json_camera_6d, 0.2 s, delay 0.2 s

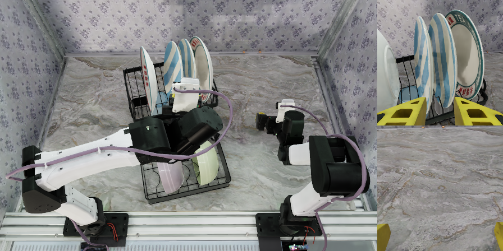R 319 -39 1039, 0 -54 84, 100 1 0, 93. L -7 -73 720, 5 -67 74, 100 7 0, 21. Camera 947, -1 -51 -86
{"right": {"position": [0.319, -0.039, 1.039], "rotation": [0.004, -0.844, -0.536, 1.000, 0.006, -0.002], "gripper": 0.093}, "left": {"position": [-0.007, -0.073, 0.720], "rotation": [0.052, -0.739, -0.672, 0.997, 0.072, -0.002], "gripper": 0.021}}

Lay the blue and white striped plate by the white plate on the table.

{"right": {"position": [0.319, -0.039, 1.039], "rotation": [0.004, -0.844, -0.537, 1.000, 0.006, -0.002], "gripper": 0.093}, "left": {"position": [-0.012, -0.086, 0.732], "rotation": [0.024, -0.727, -0.686, 0.998, 0.054, -0.022], "gripper": 0.021}}
